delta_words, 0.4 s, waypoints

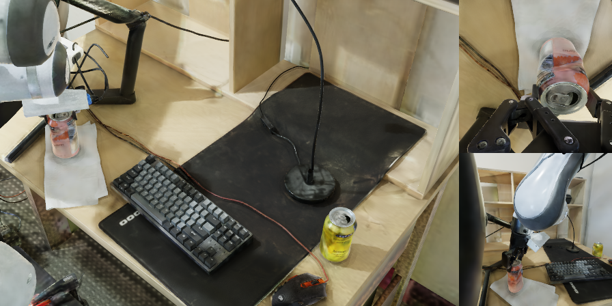R -409 871 1044, -8 97 25, -97 -2 -23, 64. Camera 995, 0 69 73, 100 0 0

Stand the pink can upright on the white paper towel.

R right 2 down 17 near 2 tipright 1 close 1
